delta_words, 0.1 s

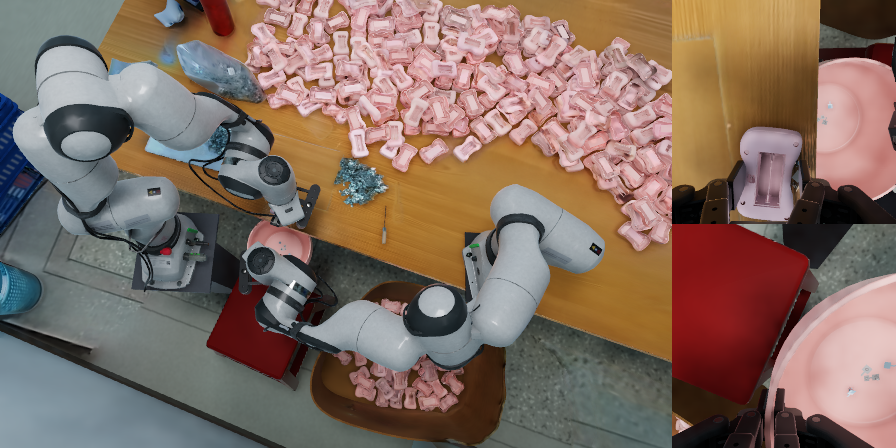R -175 1399 162, 0 100 0, 0 0 100, 9. L -147 1274 348, -3 100 0, -34 -1 -94, 49. Camera 1293, 0 97 24, 100 0 0

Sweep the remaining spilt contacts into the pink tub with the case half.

R right 0 close 8 L right 4 up 2 near 14 ccw 1 tipright 2 close 1
